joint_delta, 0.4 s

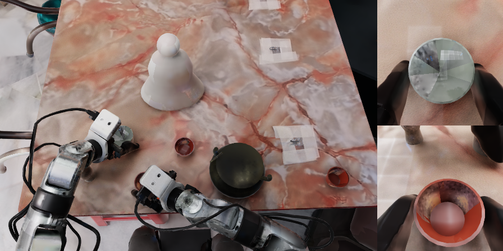R joints -26 -18 55 -14 40 38 -15, 247 92 361, 50 70 -51, 82 -57 1, 48. L joints -32 42 -18 2 -27 62 -27, 362 148 355, 52 -37 -77, -57 -82 2, 56. Camera 76 -11 1059, 41 -1 -91, -3 -100 0

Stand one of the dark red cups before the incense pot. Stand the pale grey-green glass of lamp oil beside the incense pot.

R502499498499502502502527 L499496502498500509504519
